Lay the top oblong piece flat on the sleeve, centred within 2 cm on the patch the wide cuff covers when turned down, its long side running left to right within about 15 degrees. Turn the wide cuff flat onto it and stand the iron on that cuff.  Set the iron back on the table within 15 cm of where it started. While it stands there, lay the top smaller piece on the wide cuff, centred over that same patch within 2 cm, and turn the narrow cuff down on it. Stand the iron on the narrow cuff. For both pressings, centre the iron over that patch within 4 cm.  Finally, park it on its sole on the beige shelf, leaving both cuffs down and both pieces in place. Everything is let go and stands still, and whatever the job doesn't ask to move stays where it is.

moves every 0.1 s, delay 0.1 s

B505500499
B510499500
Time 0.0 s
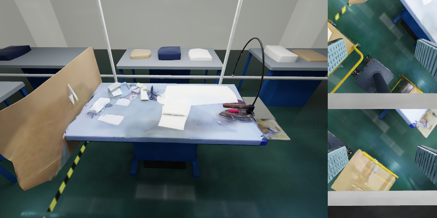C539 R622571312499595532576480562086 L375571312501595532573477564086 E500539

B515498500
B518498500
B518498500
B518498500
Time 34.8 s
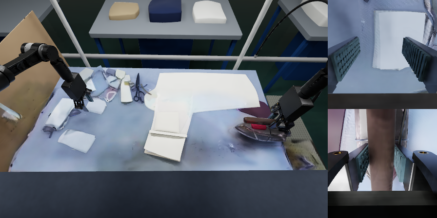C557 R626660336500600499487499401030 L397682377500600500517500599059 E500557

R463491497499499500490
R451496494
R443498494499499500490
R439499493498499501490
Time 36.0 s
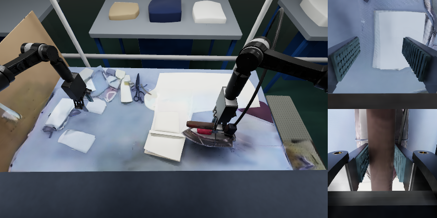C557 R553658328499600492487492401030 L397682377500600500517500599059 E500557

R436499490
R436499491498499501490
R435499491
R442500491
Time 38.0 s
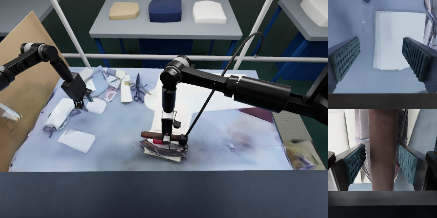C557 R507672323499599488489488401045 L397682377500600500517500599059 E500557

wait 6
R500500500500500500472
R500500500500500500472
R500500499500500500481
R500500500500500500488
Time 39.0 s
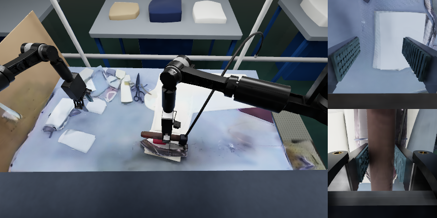C557 R507672322499599488488488401030 L397682377500600500517500599059 E500557

R500500500500500500488
R500500500500500500488
R500495500
R500490500
R501478500
R501468500
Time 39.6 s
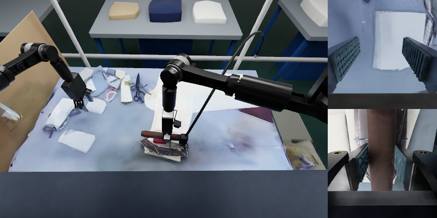C557 R507667322499599488488488401030 L397682377500600500517500599059 E500557

R510472503
R520478505
R536488506501500500490
R548496509502501500490
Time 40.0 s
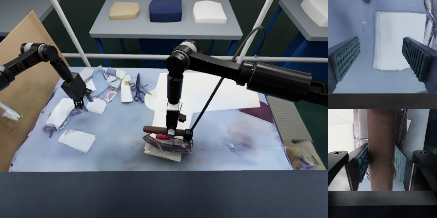C557 R515658323499599489489488401030 L397682377500600500517500599059 E500557

R558500510502501500490
R565500513
R566500512502501499490
R568500513503502499490
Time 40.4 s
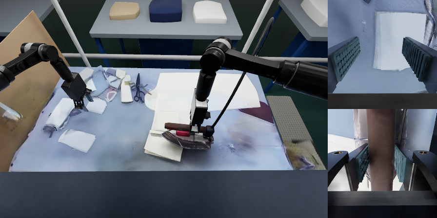C557 R541658328499600491489491401030 L397682377500600500517500599059 E500557

R566499511
R566499511502501500490
R567500512
R568500512502502500490
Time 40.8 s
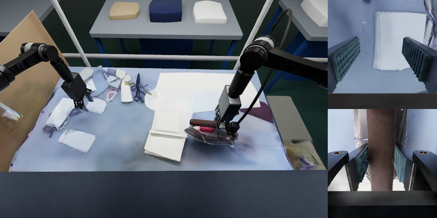C557 R569658332499600494489494401030 L397682377500600500517500599059 E500557

R566500511503502500490
R567500511
R562499510502501499490
R556499508
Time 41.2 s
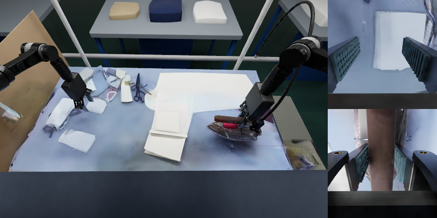C557 R597659336500600498489498401030 L397682377500600500517500599059 E500557

R543505506501501500490
R530510505
R517521503
R506530501
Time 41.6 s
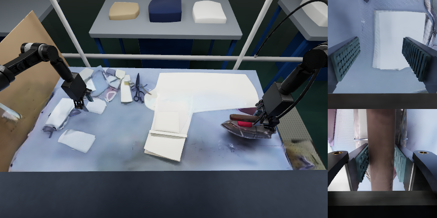C557 R611663338500600499488499401030 L397682377500600500517500599059 E500557

R502526500
R500519499
R500514500
R500511500
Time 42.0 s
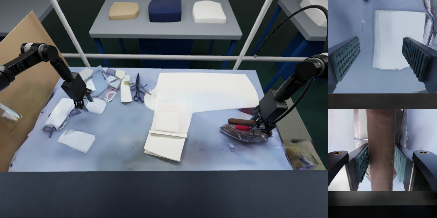C557 R612673338500600498488498401030 L397682377500600500517500599059 E500557

R499505500501500500537
R499501500501500500537
R500499500500500500531
R500499500500500500511
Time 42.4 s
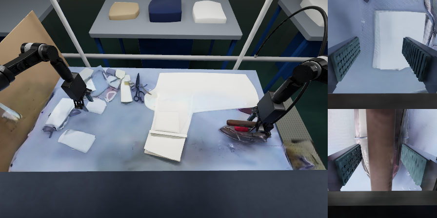C557 R611674338500600499488499401065 L397682377500600500517500599059 E500557

hold
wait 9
L502505500500499500492
L504509500500499500492
L507513500500499499476
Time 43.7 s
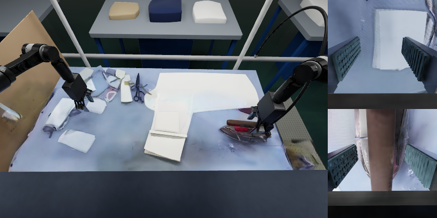C557 R611674338500600499488499401066 L398683377500600500516500599049 E500557

L508516500500498499484
L506514499500499500487
L503510499
L501507500
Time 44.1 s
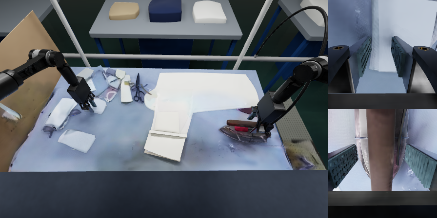C557 R611674338500600499488499401066 L401689377501600500514500599029 E500557

L501506500
L501503500
hold
hold
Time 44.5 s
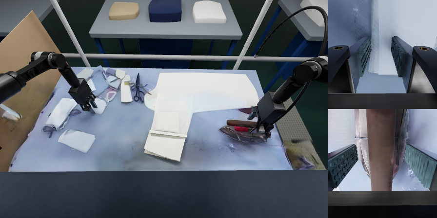C557 R611674338500600499488499401066 L401691377501600500514500599029 E500557

hold
L500501500
L500502500
L500502500
L500500500
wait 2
L500499500
L500498499
hold
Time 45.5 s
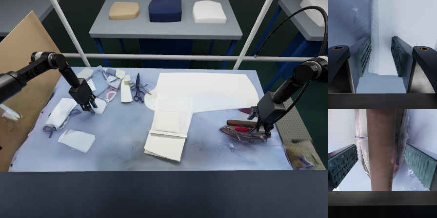C557 R611674338500600499488499401066 L401691377501600500514499599029 E500557

hold
L500500500500500500481
L500500500500500500481
L500493501500500500489
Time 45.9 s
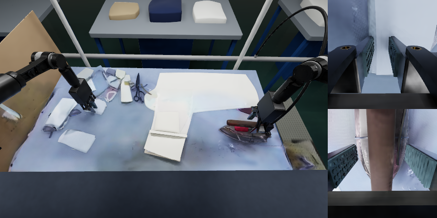C557 R611674338500600499488499401066 L401691377501600500515500599008 E500557

L500487502
L500473503
L500462503
L500454504
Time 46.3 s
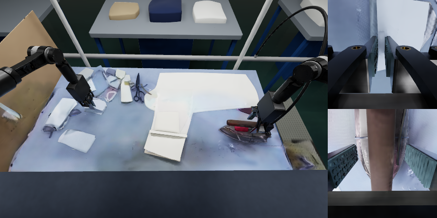C557 R611674338500600499488499401066 L401681378501600500514499599009 E500557

L500449505
L508454501
L517462495
L531478486
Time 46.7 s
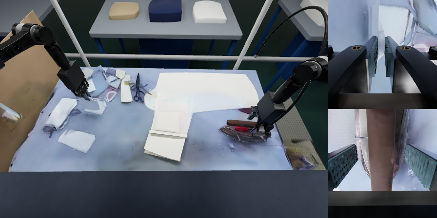C557 R611674338500600499488499401066 L405662377501600500514500599009 E500557

L545491479
L551496474
L554497472
L555498472
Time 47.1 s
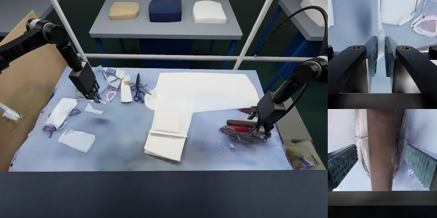C557 R611674338500600499488499401066 L426659367501600500513499599009 E500557

L556499472
L555499472
L555498472
L556498472499502500500
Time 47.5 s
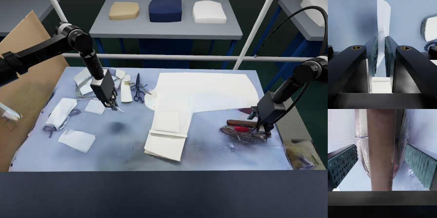C557 R611674338500600499488499401066 L450658355501600501513499599009 E500557

L557498472
L556499472
L557499471
L550498474
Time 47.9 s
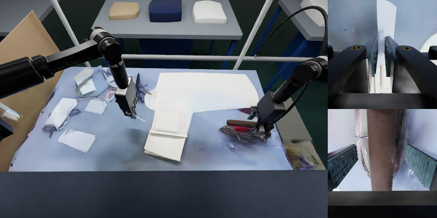C557 R611674338500600499488499401066 L474658342501600500514500599009 E500557

L543498478
L530499485
L518500491
L508500496
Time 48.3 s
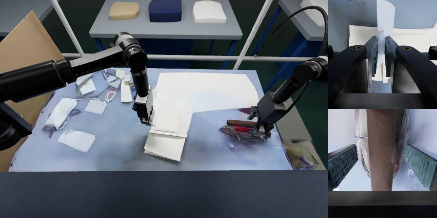C557 R611674338500600499488499401066 L487657336501600500515500599009 E500557

L502499499
hold
hold
hold
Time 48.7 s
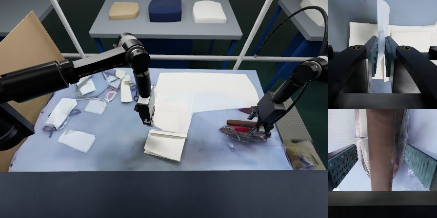C557 R611674338500600499488499401066 L488657335501600500516500599009 E500557

hold
hold
hold
L506502499
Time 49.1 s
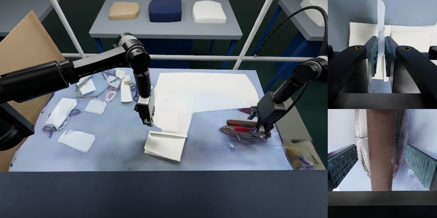C557 R611674338500600499488499401066 L488657335501600500516500599009 E500557

L513503498
L527506496
L539509493
L536512489
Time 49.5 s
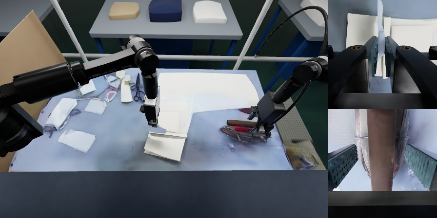C557 R611674338500600499488499401066 L498660333500600499515501599009 E500557

L529515486
L514520479
L500524473
L496525470
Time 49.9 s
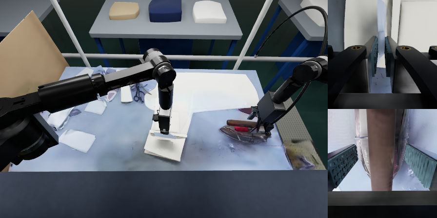C557 R611674338500600499488499401066 L504668325500600499515500599009 E500557

L495525469
L495529475
L496533480
L498526487
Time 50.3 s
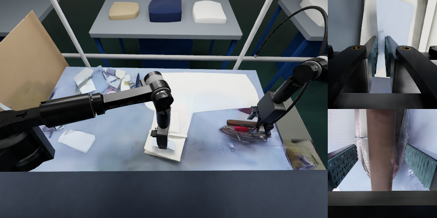C557 R611674338500600499488499401066 L502681314500600500515500599009 E500557

L500517494
L500508497500500500517
L500500499500500500517
L500499500500500500513
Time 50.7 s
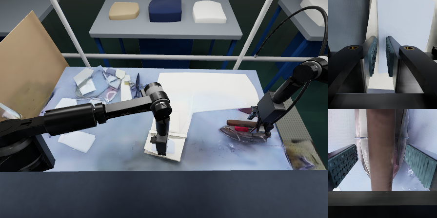C557 R611674338500600499488499401066 L502685312500600499515501599022 E500557

hold
hold
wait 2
L500492500500500500506
L500485500500500500506
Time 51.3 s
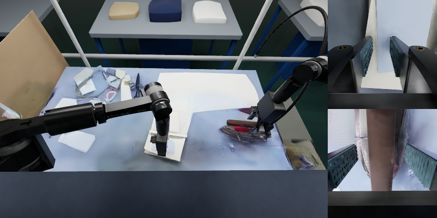C557 R611674338500600499488499401066 L502684312501600499515500599025 E500557

L499477504500499499513
L498472507499497499511
L496481512494487494511
L495491517489477490506
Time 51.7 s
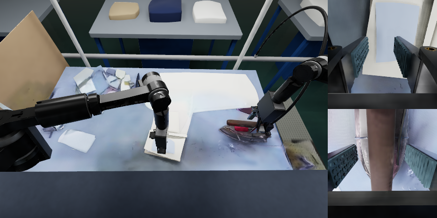C557 R611674338500600499488499401066 L502674314505600495507504600038 E500557

L492496523486471487508
L491499528485468485507
L490500529485467485509
L488500531485467486507
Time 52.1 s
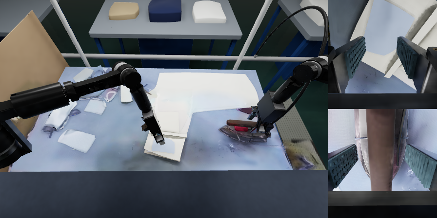C557 R611674338500600499488499401066 L499673325531593482465529589046 E500557

L489500531484466485509
L489500530484466485507
L489500530485467485509
L489500530485467485507
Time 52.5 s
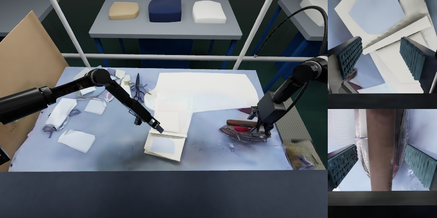C557 R611674338500600499488499401066 L496673338560578485438558552055 E500557

L488500530484467485509
L489500529485468485507
L492502523487472487508
L494506517488475490505
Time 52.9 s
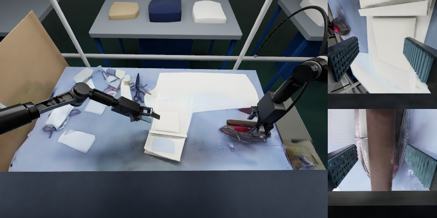C557 R611674338500600499488499401066 L492673351579561503439579506063 E500557

L500515511493486494500
L504524506498496498500
L506521503
L508516499
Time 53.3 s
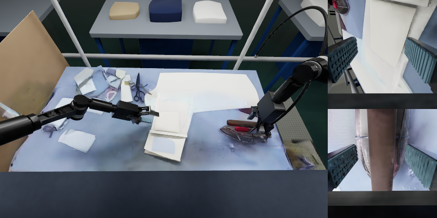C557 R611674338500600499488499401066 L493680354582557509443582493065 E500557

L504508499
L501501499
hold
hold
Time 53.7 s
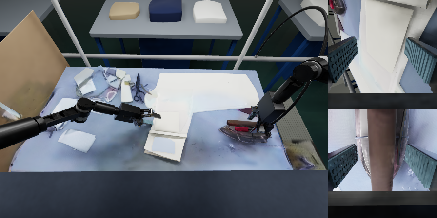C557 R611674338500600499488499401066 L494683353582557509443582493065 E500557

L504501499
L508503499
L512502498
L517500497
L512499497503502500500
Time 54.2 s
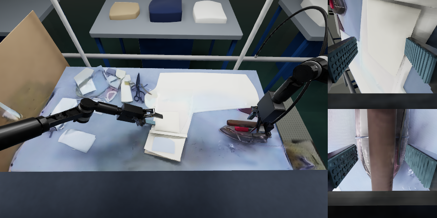C557 R611674338500600499488499401066 L499683353582557509443582493065 E500557

L506497498505504501500
L501495498511508502496
L499493497518513502500
L497490496525517502492
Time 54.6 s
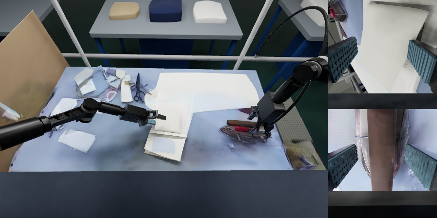C557 R611674338500600499488499401066 L500681351582557509442580515061 E500557

L497488495530521503495
L496487493531522504492
L496487492531522504495
L496486490530521504490
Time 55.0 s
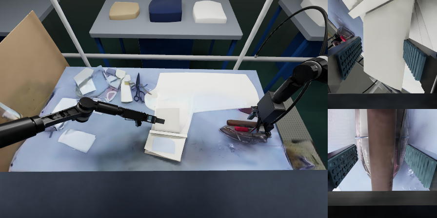C557 R611674338500600499488499401066 L499676348582557508454557568050 E500557

L494487490530521504494
L494490489527519503491
L494492488524517502500
L493495486527519503494
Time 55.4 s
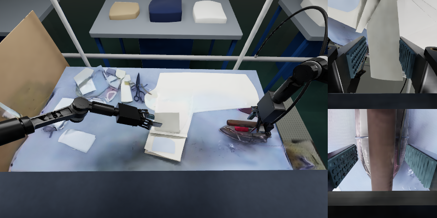C557 R611674338500600499488499401066 L497671344582557508477518596038 E500557

L492497486530520504500
L493498486528520504500
L494500487526519503500
L497501489525517503507
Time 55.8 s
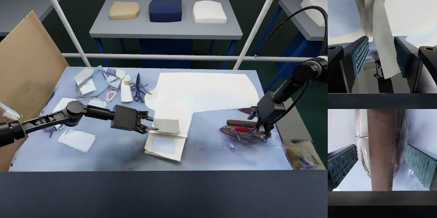C557 R611674338500600499488499401066 L494670338582557508509473596035 E500557

L499502491523516503507
L499507487523517503513
L499511482523517503510
L498518483515511501516
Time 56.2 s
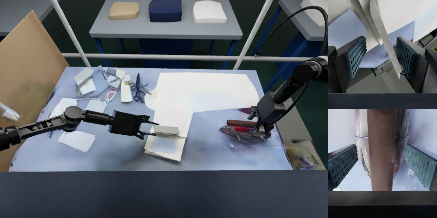C557 R611674338500600499488499401066 L494672332582557508533442574047 E500557

L497523486508505500511
L488515493503502501508
L479504500
L472494504
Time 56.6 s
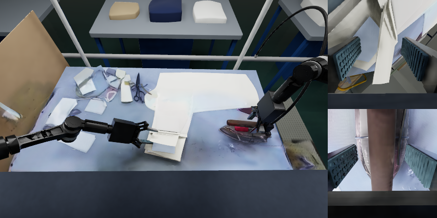C557 R611674338500600499488499401066 L489679329582557508537437568057 E500557

L467486505
L473489504
L483493503
L492496501
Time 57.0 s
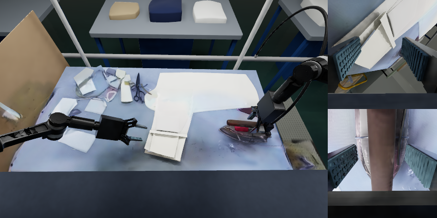C557 R611674338500600499488499401066 L478674331582557508537437568057 E500557

L498499500
hold
hold
R500500500500500500460 L494497502499499503500
